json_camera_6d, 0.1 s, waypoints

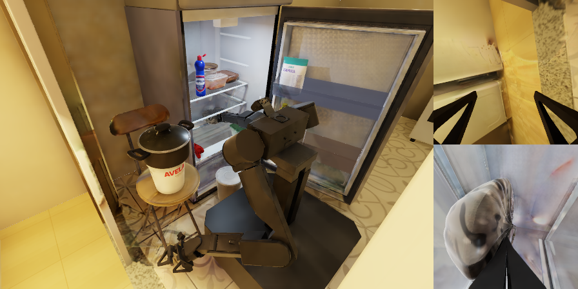R -5 -245 1754, -41 -25 88, -12 -94 -32, 0. L -201 503 904, -82 57 6, 48 62 62, 99. Camera 1224, 0 -83 -56
{"right": {"position": [-0.005, -0.245, 1.754], "rotation": [-0.902, 0.242, -0.358, -0.124, -0.938, -0.323], "gripper": 0.000}, "left": {"position": [-0.201, 0.503, 0.904], "rotation": [-0.310, -0.539, 0.783, 0.477, 0.624, 0.619], "gripper": 0.099}}

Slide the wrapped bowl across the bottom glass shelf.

{"right": {"position": [0.000, -0.190, 1.742], "rotation": [-0.909, 0.243, -0.338, -0.159, -0.953, -0.259], "gripper": 0.000}, "left": {"position": [-0.202, 0.503, 0.904], "rotation": [-0.311, -0.538, 0.784, 0.483, 0.620, 0.618], "gripper": 0.099}}
